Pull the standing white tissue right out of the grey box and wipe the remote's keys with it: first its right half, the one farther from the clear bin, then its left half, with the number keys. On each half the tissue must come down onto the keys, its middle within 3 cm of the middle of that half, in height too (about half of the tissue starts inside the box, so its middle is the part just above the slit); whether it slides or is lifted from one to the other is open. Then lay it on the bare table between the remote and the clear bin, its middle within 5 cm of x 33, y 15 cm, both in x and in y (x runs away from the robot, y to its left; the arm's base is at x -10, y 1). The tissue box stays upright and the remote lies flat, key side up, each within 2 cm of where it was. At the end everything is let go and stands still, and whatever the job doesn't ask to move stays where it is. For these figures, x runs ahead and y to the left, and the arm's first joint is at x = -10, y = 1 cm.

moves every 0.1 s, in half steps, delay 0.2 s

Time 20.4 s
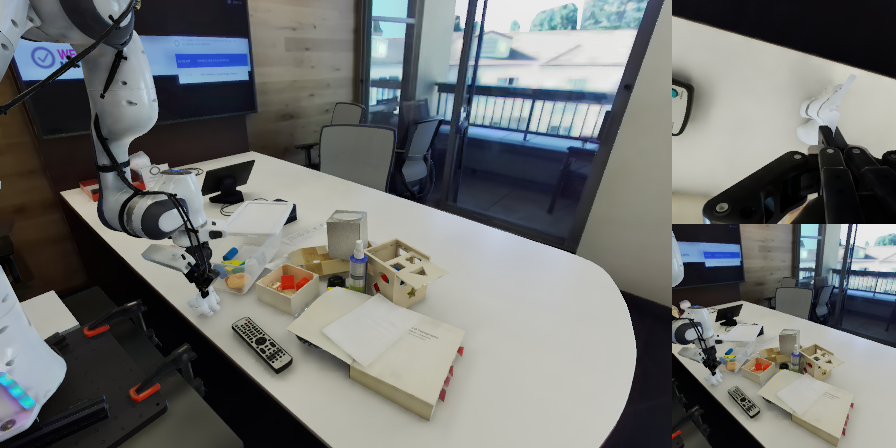C526 R406649441500600501411499545002e392483402

R538532486
R530528492
R526526496
R524522498
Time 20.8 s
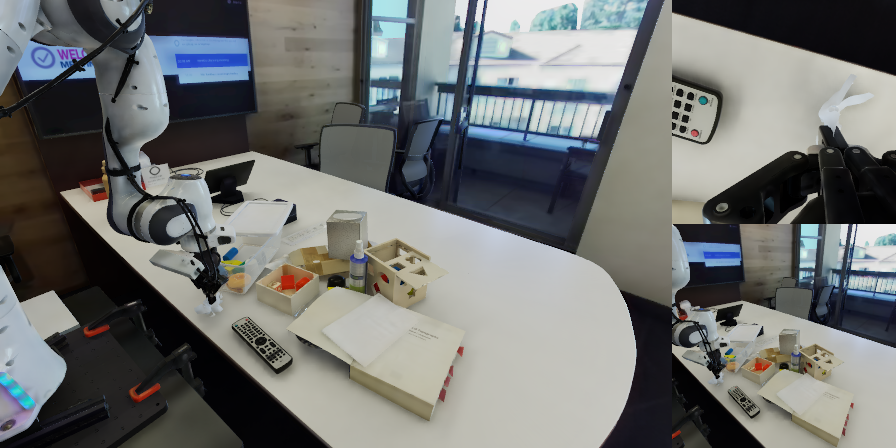C526 R411651437500600500411500545002e396484402

R524520498
R526518496
R526518496
R526518496
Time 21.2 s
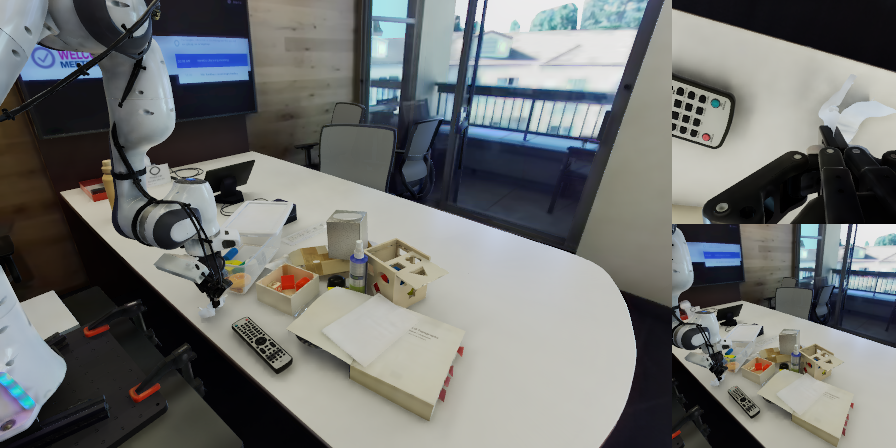C526 R414653436500600500411500545002e399486402

R522516498
R516514500
R512512502
R508512504
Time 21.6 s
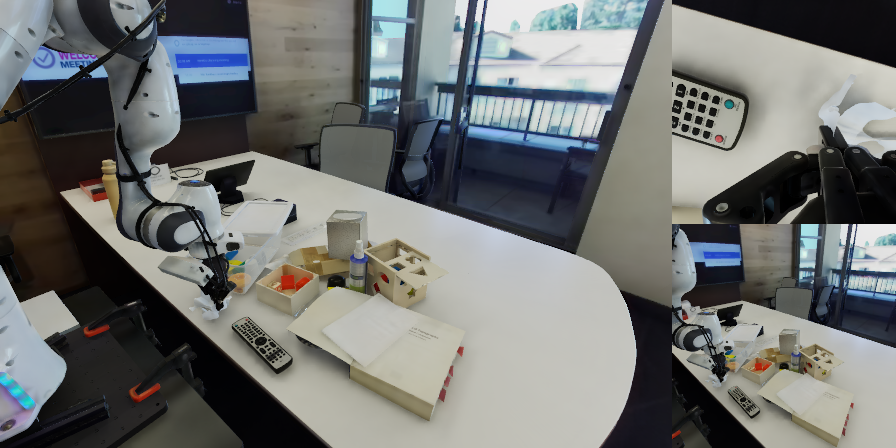C526 R416654435500600500411500545002e401487402

R508512504
R508510502
R506508500
R506504500
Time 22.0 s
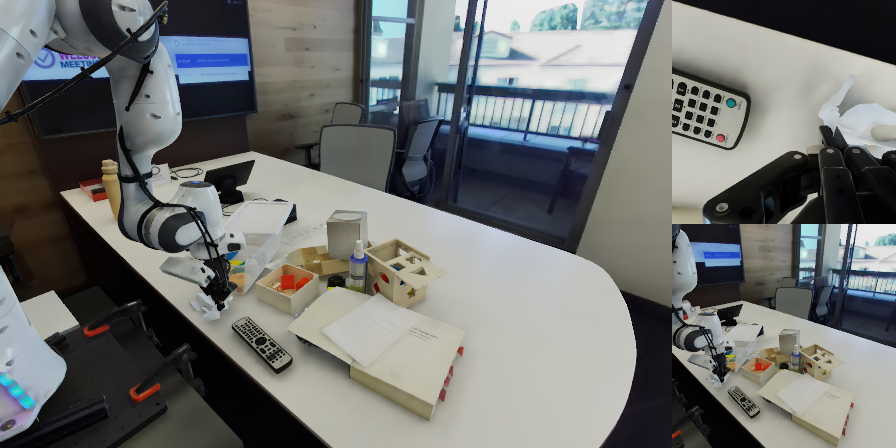C526 R417655435500600500411500545002e401487402

hold
hold
hold
hold
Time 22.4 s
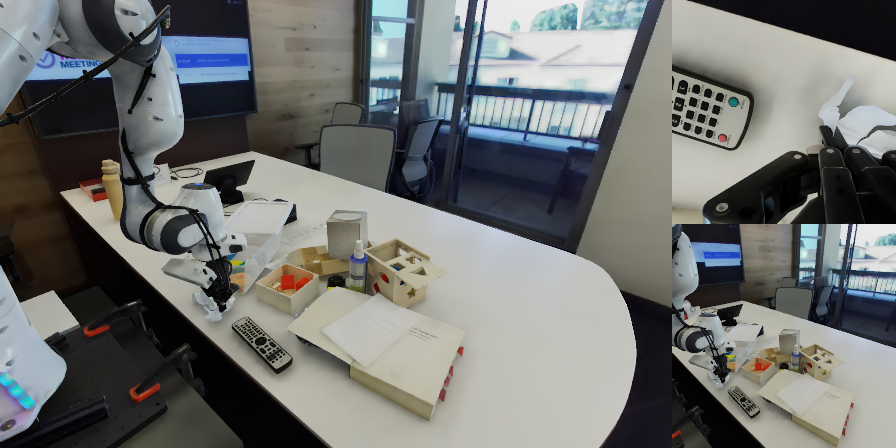C526 R418656435500600500411500545002e402488403

hold
hold
hold
hold
hold
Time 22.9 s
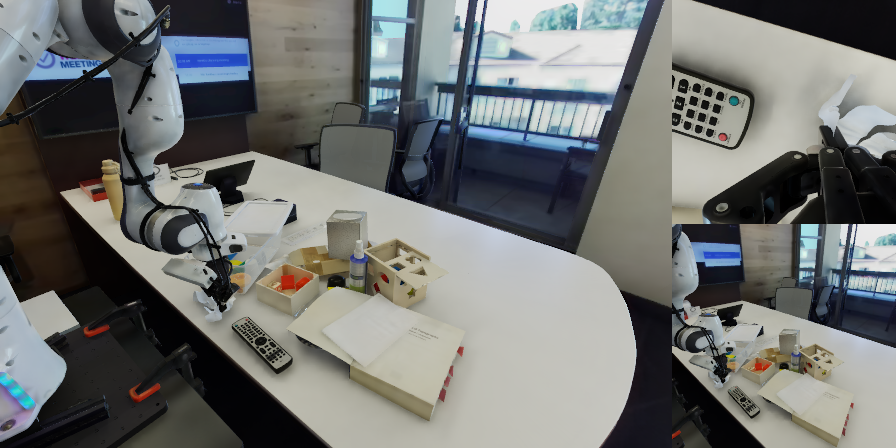C526 R417656435500600500410500545002e401488403

hold
hold
R498498498500502502540
R498498498500502502540
R498498498500500502539
